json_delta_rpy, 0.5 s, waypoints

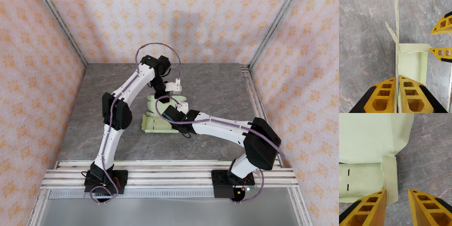R 262 -55 99, 54 0 -84, -1 -100 -1, 30. L 360 12 142, -17 -35 -92, -98 0 18, 1. Camera -111 2 851, 49 0 -87, 0 -100 0

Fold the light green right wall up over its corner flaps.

{"right": {"position": {"x": 1.6, "y": -0.5, "z": -11.2}, "rotation": {"roll": 0.3, "pitch": 0.0, "yaw": 0.0}, "grip": 0.33}, "left": {"position": {"x": -0.5, "y": 0.0, "z": -0.7}, "rotation": {"roll": -0.2, "pitch": -0.1, "yaw": 0.2}, "grip": 0.00}}
